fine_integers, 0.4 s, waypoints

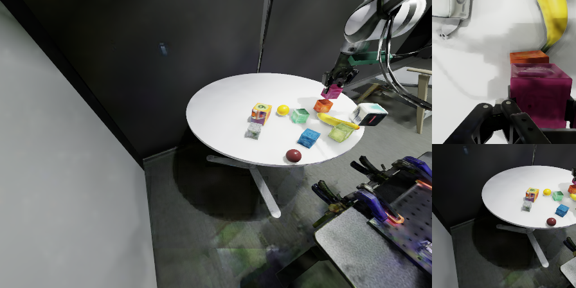R 580 -270 109, -1 0 -100, 43 90 0, 49. Camera 222 510 455, 65 -25 -71, -43 -90 -8
58021,-27038,10870,-6857,-30570,21,4859

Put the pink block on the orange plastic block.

58272,-26886,10043,-6115,-30818,73,826
